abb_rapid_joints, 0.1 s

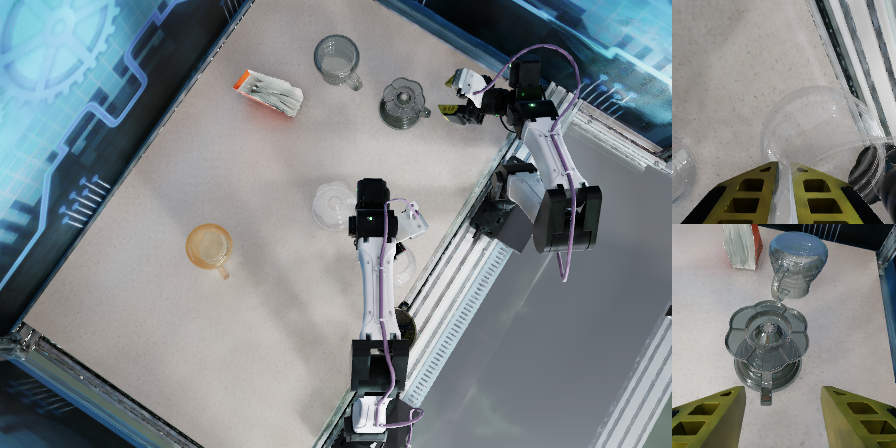R joints -53 54 25 -25 -51 -53, 233 -397 125, 84 18 -51, 26 -96 9, 47. L joints -57 118 100 -74 16 59, 169 -45 104, -24 -10 -97, -87 47 17, 7. Camera 191 149 1394, 7 -14 -99, -84 -54 1
T_ROB_R: MoveAbsJ [-53.0,54.4,25.2,-24.8,-50.9,-53.1], vmax, fine, tool0;
T_ROB_R: g_MoveTo 47.2;
T_ROB_L: MoveAbsJ [-57.4,118.0,100.4,-74.3,15.6,59.3], vmax, fine, tool0;
T_ROB_L: g_MoveTo 7.4;

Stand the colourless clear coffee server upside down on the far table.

T_ROB_R: MoveAbsJ [-52.6,51.4,38.5,-45.2,-51.0,-52.3], vmax, fine, tool0;
T_ROB_R: g_MoveTo 48.1;
T_ROB_L: MoveAbsJ [-56.6,116.7,111.6,-86.1,16.5,57.3], vmax, fine, tool0;
T_ROB_L: g_MoveTo 0.0;
